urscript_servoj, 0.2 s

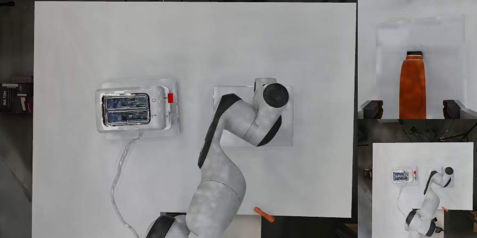R joints 0 14 -27 -120 3 124 -75, 479 -255 216, -17 1 -99, 99 1 -17, 63. Camera 481 -64 1558, -2 6 -100, 2 -100 -6
servoj([-0.0074, 0.2409, -0.4791, -2.0954, 0.0494, 2.1590, -1.3115])
rq_move(50)

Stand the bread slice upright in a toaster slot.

servoj([-0.0114, 0.2429, -0.4733, -2.1125, 0.0529, 2.1899, -1.3207])
rq_move(196)
